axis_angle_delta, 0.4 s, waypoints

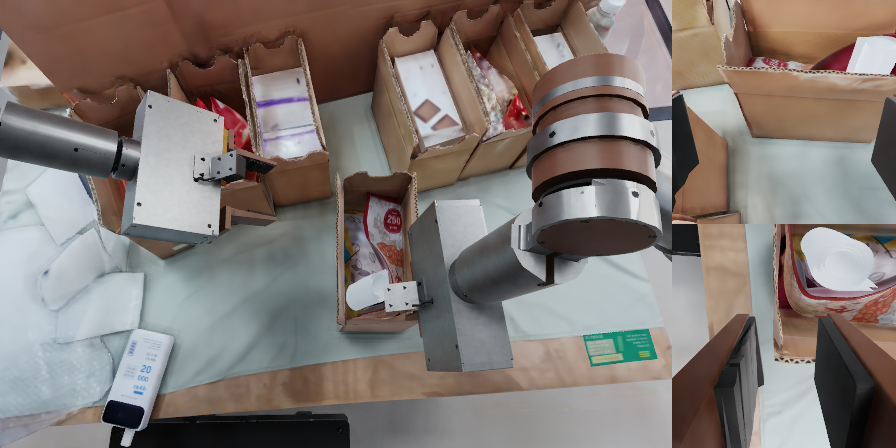R 315 -303 253, -2 12 -99, 100 6 -1, 20. L 450 -120 274, 2 -78 -63, -100 -3 0, 62. Camera 256 -203 732, 31 -1 -95, -2 -100 1

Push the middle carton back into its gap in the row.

right position: -0.6 0.7 -0.1; rotation: -0.17 -0.47 0.86 0.4; gripper: 2.0
left position: 2.6 3.5 0.9; rotation: -0.07 0.11 0.99 0.4; gripper: 6.2
